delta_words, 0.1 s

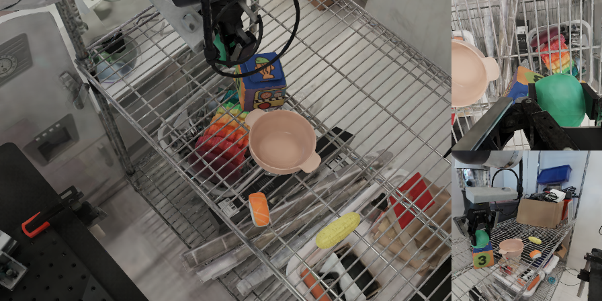R -5 701 528, 0 100 0, -60 0 80, 50. Camera 852, 0 90 44, 100 0 0

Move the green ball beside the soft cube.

R left 20 down 10 away 35 tipaway 0 close 40
